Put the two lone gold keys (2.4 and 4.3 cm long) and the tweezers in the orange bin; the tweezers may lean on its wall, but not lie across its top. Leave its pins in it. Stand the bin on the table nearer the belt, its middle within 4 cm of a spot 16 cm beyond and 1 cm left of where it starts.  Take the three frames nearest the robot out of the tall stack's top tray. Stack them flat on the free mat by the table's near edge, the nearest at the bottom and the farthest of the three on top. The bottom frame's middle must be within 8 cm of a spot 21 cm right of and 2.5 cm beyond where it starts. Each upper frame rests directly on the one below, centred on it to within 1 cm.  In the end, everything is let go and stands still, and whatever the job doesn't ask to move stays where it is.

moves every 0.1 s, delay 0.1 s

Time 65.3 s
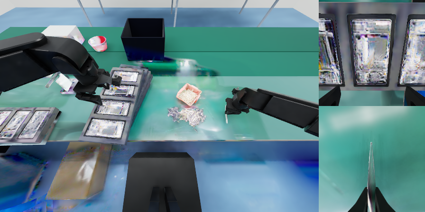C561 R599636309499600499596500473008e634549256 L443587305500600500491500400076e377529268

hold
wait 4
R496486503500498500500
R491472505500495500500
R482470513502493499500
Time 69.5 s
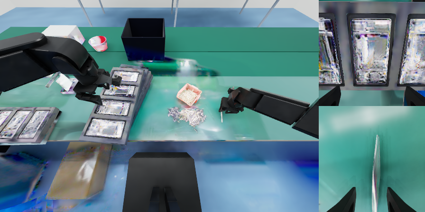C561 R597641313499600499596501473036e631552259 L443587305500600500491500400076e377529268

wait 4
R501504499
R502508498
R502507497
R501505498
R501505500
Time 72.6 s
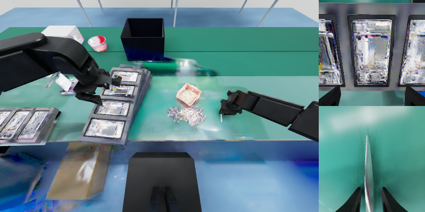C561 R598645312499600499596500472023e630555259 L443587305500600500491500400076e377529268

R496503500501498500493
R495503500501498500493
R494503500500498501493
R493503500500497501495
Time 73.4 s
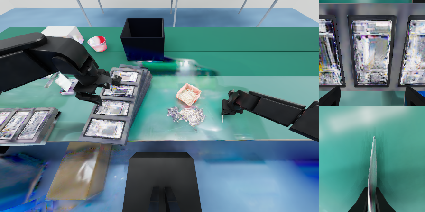C561 R600645312500600499596500471008e630554258 L443587305500600500491500400076e377529268

R492503500500497501495
R492503500501497501506
R491503500
R491503500
R492503500
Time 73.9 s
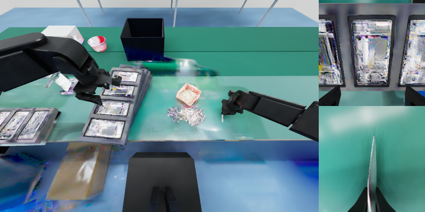C561 R600645312500600499596500471008e630554258 L443587305500600500491500400076e377529268

R492503500
R492503500
R492503500
R492503500
R493501500500498501504
R493498500
R493495501
R493492501
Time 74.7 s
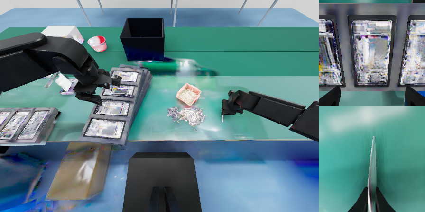C561 R600645312500600499596500471008e630554258 L443587305500600500491500400076e377529268

R494488502
R498484502
R501480502
R502476504
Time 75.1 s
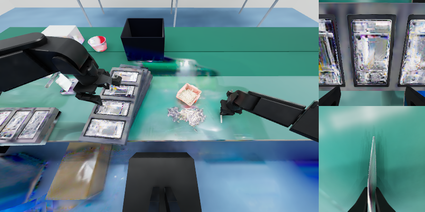C561 R596644310498600497596501473008e630554258 L443587305500600500491500400076e377529268

R506479507503499498500
R507486506503499498500
R505492503
R505493504
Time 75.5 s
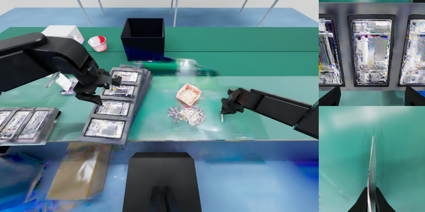C561 R596640311498600498596502473008e631552258 L443587305500600500491500400076e377529268

R506493504
R506493504
R506493504
R503495503
R501498501
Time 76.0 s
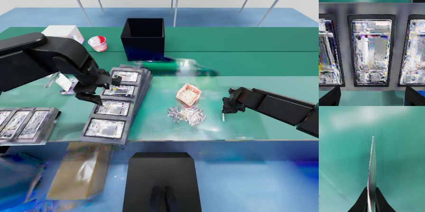C561 R597638311499600499596501474008e632551258 L443587305500600500491500400076e377529268

hold
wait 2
R496483503500498500500
R491466505500495500500
R480465515502493501500
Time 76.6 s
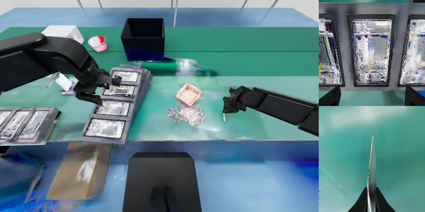C561 R596634311499600497597500476008e632549259 L443587305500600500491500400076e377529268

R473475518502494501500
R468484515500494501500
R471492511500494502500
R469498514501495502500
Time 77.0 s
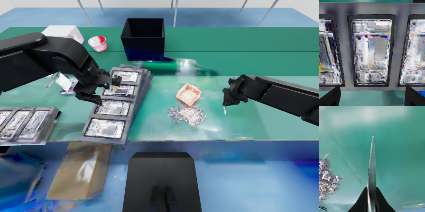C561 R590624317500600499598500482008e631545263 L443587305500600500491500400076e377529268

R469503515500496500500
R459503521500495501500
R469502517500497502500
R475502516500498501500
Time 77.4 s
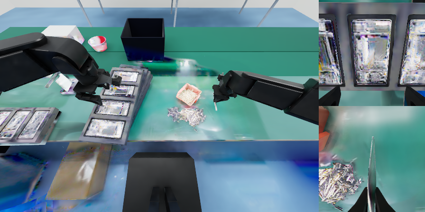C561 R578623323499600499599501489008e625548271 L443587305500600500491500400076e377529268

R473503517499497500500
R465502523500496500500
R468501517501497501500
R473502515500497500500
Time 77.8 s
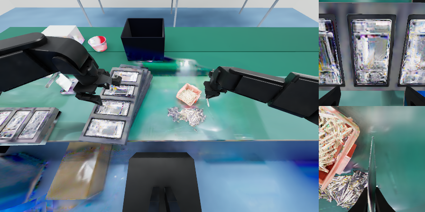C561 R568623329499600499600501493008e617550279 L443587305500600500491500400076e377529268

R472503517499497500500
R466501523500497500500
R469500517501497501500
R474507515500497500500
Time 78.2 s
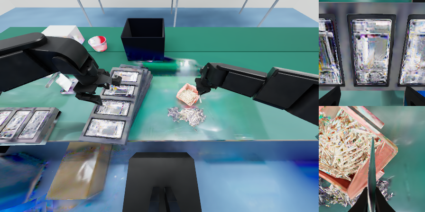C561 R558623335499600499600501497008e609551286 L443587305500600500491500400076e377529268

R477513514499497500500
R476514516
R475510513500498500500
R486512508e484502509
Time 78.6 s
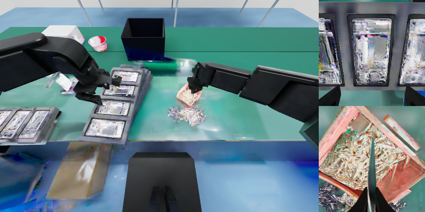C561 R550627340499600498600501501008e601553291 L443587305500600500491500400076e377529268

R496514504
R499514500
R496513499
R493513497
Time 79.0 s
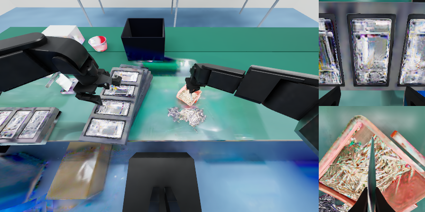C561 R550630342501600500600499501008e598553293 L443587305500600500491500400076e377529268

R491513497
R492515496
R493517494
R494515493
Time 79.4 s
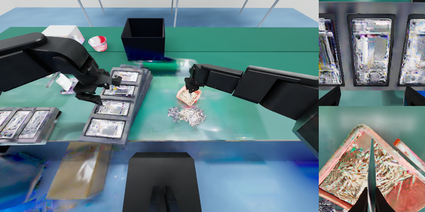C561 R549631344501600502600499502008e597554293 L443587305500600500491500400076e377529268

R494511494
R493509495
R493508495
R493508495
R493508495
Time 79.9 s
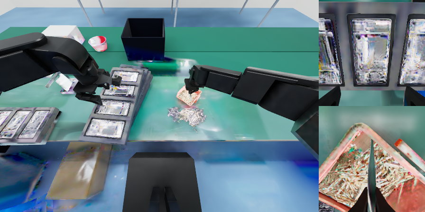C561 R549633343501600501600499501008e597555293 L443587305500600500491500400076e377529268

R494507495
R496504496
hold
hold
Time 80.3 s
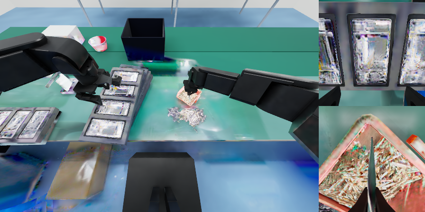C561 R548635342500600500600500501008e596556293 L443587305500600500491500400076e377529268

hold
R500500500500500501527
R500500500500500501527
R501500500500500500517
hold
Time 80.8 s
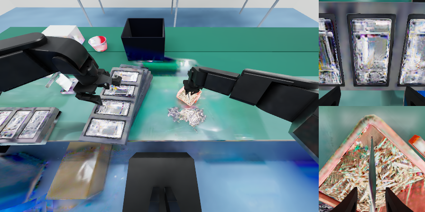C561 R547635342499600500600501501032e596556293 L443587305500600500491500400076e377529268

hold
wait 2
R500484500
R499467500
R492468503507503499500
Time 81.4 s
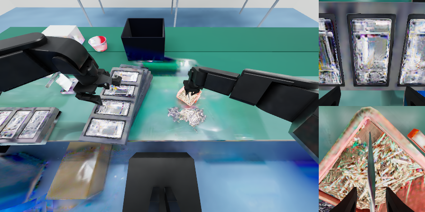C561 R547634340500600497600500500033e596556293 L443587305500600500491500400076e377529268

R494473509514509496500
R490485504514509496500
R485490502514509497500
R481495500513509497500
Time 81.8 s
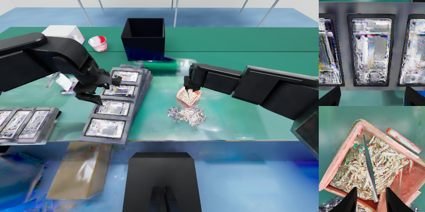C561 R548625343508599513599494484033e596555293 L443587305500600500491500400076e377529268

R475500495512508497500
R477498497513509497500
R479497498513509498500
R480497499513510497500
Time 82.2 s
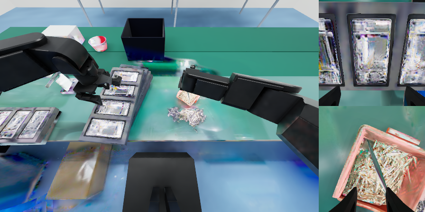C561 R543625343518594530594492466033e588563293 L443587305500600500491500400076e377529268

R480498498512510497500
R478502495510511498500
R485512491508514498500
R489513494508514498500
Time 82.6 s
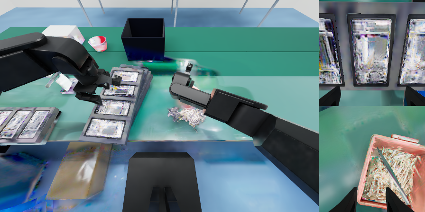C561 R536621344530584546587496451033e577578286 L443587305500600500491500400076e377529268

R491505499509512497500
R493502500506509499500e472522480
R495506498502505500500e479517483
R498508499502504500500
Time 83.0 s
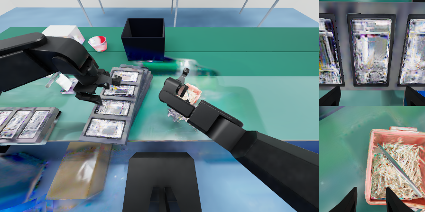C561 R533623343539577550579499439033e564591277 L443587305500600500491500400076e377529268

R497508500503504499500
R494507499502503500500e480513484
R494505498e484511486
R497505495
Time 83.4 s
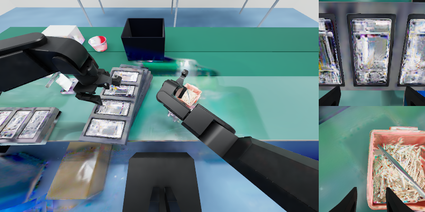C561 R532625343542574552577501436033e559595272 L443587305500600500491500400076e377529268

R501499501
R502497503
R502497503
R501497503
R501497502
R501498501
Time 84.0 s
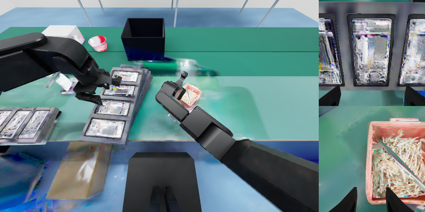C561 R532627342542575551576501436033e557597270 L443587305500600500491500400076e377529268

hold
hold
R503503505501501500500
R506507509501502500500
R505511507498503501500
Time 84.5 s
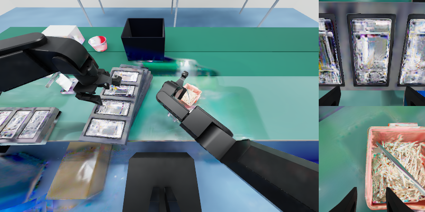C561 R534627344544573552576501435033e557597270 L443587305500600500491500400076e377529268

R501511507e482507489
R498508504e483508488
R499511497498502503500
R501516496
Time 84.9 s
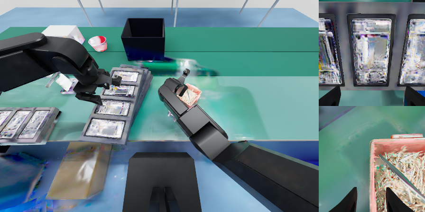C561 R535627349544573552575502433033e553598269 L443587305500600500491500400076e377529268

R503514498
R499509498
R498509498
R497510499
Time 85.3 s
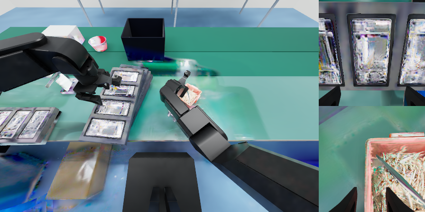C561 R537630349545573551574501433033e552598268 L443587305500600500491500400076e377529268

R498511500e492503495
R498511499e492503495
R497510496
R497507495
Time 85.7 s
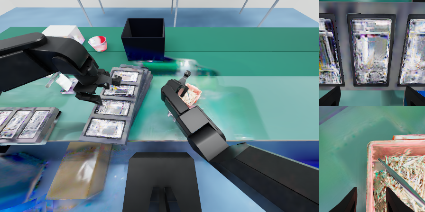C561 R538632351545574551574501433033e551599267 L443587305500600500491500400076e377529268

R496506495
R496505496
R496505496
R496505496
R496505496
R496503498
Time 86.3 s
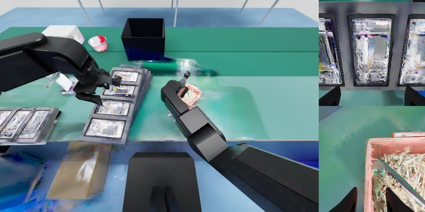C561 R538633350544574550574501433033e551599266 L443587305500600500491500400076e377529268

R498501499
hold
hold
hold
R500500500500500500467
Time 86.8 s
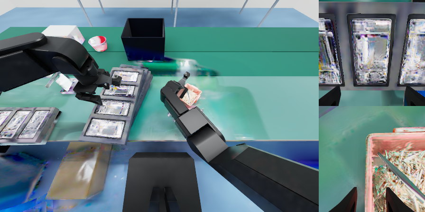C561 R537634350544575550575501433033e550599266 L443587305500600500491500400076e377529268

R500500500501500500467
R500500500501500500482
hold
R499502499
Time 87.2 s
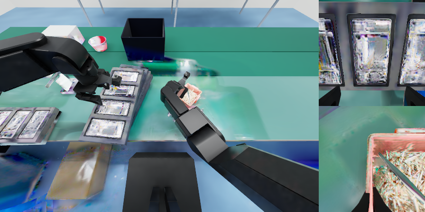C561 R538633350544574551575501433003e550599266 L443587305500600500491500400076e377529268

hold
R499494499
R498486498
R500480500
R503477504
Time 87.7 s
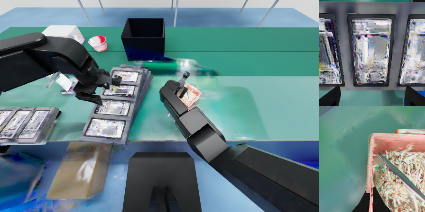C561 R535632348542577548575501433003e551599266 L443587305500600500491500400076e377529268

R507479508503500497499
R510485510504501496499
R510486511504501497499
R508487511504500497499
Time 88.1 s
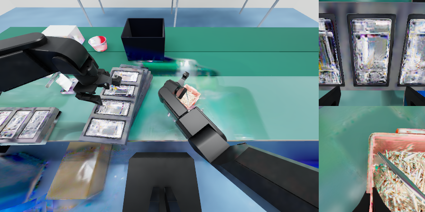C561 R534631346542578547575500433002e552599267 L443587305500600500491500400076e377529268

R508486511504500497499
R508487511504501497499
R507488510504500497499
R505493506
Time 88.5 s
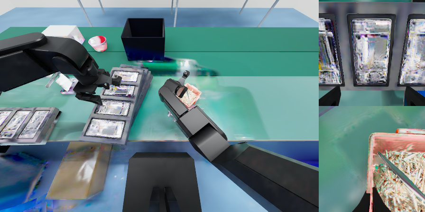C561 R535630347543577548575500433002e552599267 L443587305500600500491500400076e377529268

R503498501
hold
hold
hold
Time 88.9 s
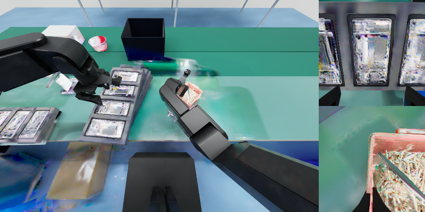C561 R537628348544575549574500433002e553598268 L443587305500600500491500400076e377529268

hold
R497499515500495501499
R495500530500489501499
R498499537499489501499
R501500537499490500499
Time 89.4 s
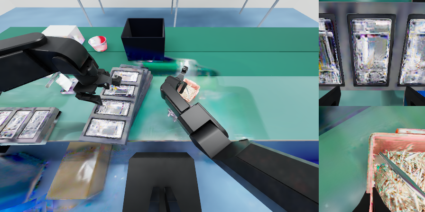C561 R534628354538575554581501441002e553597270 L443587305500600500491500400076e377529268

R503503532499491499499
R504505531498491500499
R503506531498491500499
R505503529499492499499
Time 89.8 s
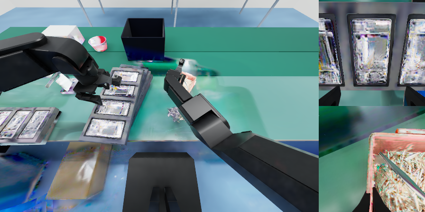C561 R531627370527574561591501458002e554591278 L443587305500600500491500400076e377529268

R505503518498496500499e507486516
R506508512498497500499e506488512
R504510513499495499499
R503512511498497500499
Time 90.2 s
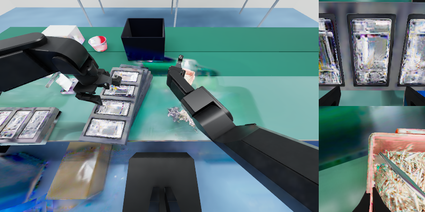C561 R531628378521574564595501467002e556586283 L443587305500600500491500400076e377529268

R503508507
R502508503
R499509501
R499509500
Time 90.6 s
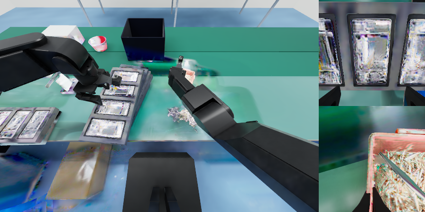C561 R533631381521574564595499469002e556585285 L443587305500600500491500400076e377529268

R497509500
R495509501
R494510500e498494505
R494509498498500502499e500496504
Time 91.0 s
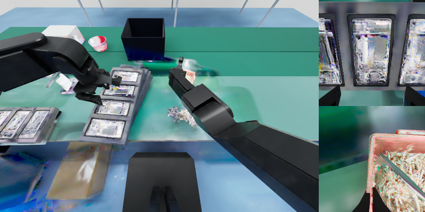C561 R534633382522573565595500468003e555584285 L443587305500600500491500400076e377529268

R495508497
R496508496
R496508496
R496508496
R496507496
R496507496
R496507496
R497507496498500502532 L499506489
R497507496498500502532 L498513478
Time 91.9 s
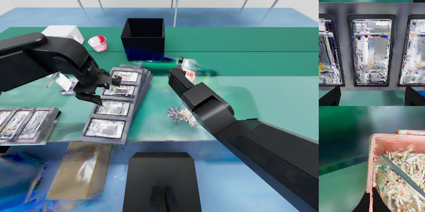C561 R533633382521573564595500469007e556583286 L443587306500600500491500400076e377529267

R497495490499500500524 L496519466
R495484484499500500505 L494521462e490493484
R492476489503498500500 L496516468e493488489
R502479486502500500500 L494514468498503502500
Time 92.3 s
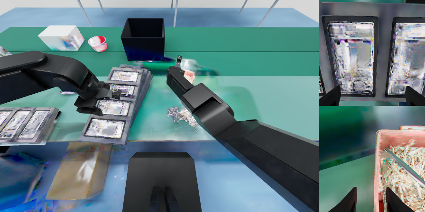C561 R529629379519575563595501469034e556584285 L442595295501600500492500400076e374529262

R509479480499501500500 L496515469
R507481483 L497516469
R511480483498499501500 L496515471497501500500
R517481477494499502500e534497497 L497511479
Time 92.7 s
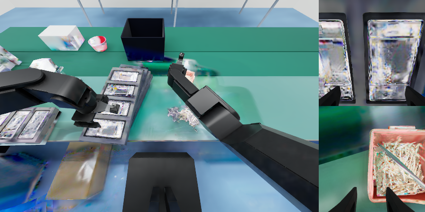C561 R530621372519577560595501469034e563586283 L441599286500600501490501401076e372528258

R526477477495499502500e541494497 L496511477e497496494
R520485487 L497508482e498495497
R515483487498499501500 L497502490
R513483480494500502500 L499498500
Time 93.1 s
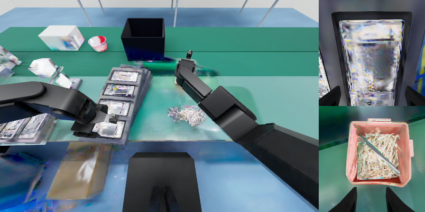C561 R538616364517583552595501469034e575584282 L440604279500600499489499401076e371528256

R517478484497499501500
R522483488497500500500
R514488493
R508487496500500500500e518485506
